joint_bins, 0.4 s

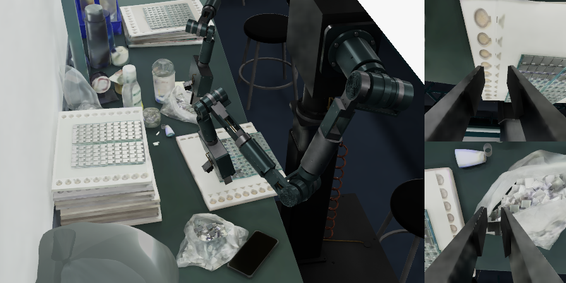R joints -36 54 16 -112 49 88 67, 375 -245 84, 22 2 -98, 6 -100 -1, 16. L joints -108 -92 139 -105 -32 123 -77, 331 167 84, -28 -6 -96, 23 -97 0, 27. Camera 579 1542 1306, -12 -78 -61, -99 15 0

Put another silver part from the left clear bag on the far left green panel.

117 197 120 148 105 158 152 34 122 162 95 125 128 116 147 85
